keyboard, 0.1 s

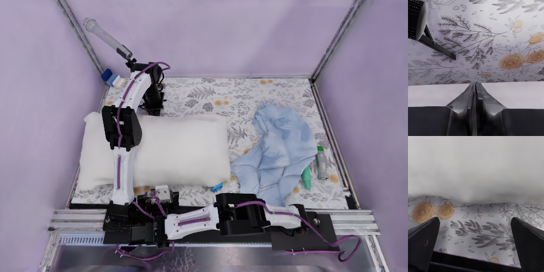R -191 808 219, -19 27 94, 97 19 14, 89. L -228 780 556, 0 100 1, 100 0 -3, 0. Camera 855, -2 86 51, 100 2 0

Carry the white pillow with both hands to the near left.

R> a1 f2 s8 k1 L> f2 w7 i1
